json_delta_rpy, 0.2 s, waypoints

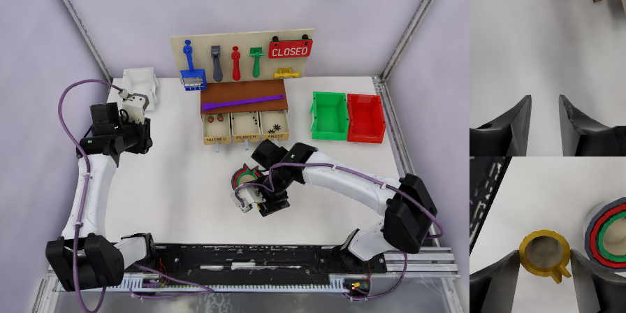R 144 -51 115, -23 41 -88, 86 50 1, 55. L 311 308 201, 68 -18 -71, -26 -97 0, 28. Camera -166 14 957, 49 3 -87, 1 -100 -3

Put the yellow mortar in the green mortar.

{"right": {"position": {"x": 19.9, "y": 8.2, "z": 33.8}, "rotation": {"roll": -3.2, "pitch": -1.5, "yaw": 3.6}, "grip": 0.45}, "left": {"position": {"x": 0.2, "y": 0.2, "z": 0.3}}}
